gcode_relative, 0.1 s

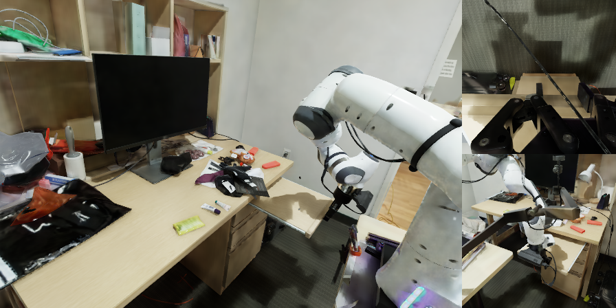R 244 -448 -85, 21 -5 -98, 8 100 -3, 51. Camera 178 585 590, 47 -78 -42, -83 -55 10

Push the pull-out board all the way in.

G91 G1 X19.3 Y-1.0 Z-0.5 A-0.4 B-4.0 C0.1 S50.4
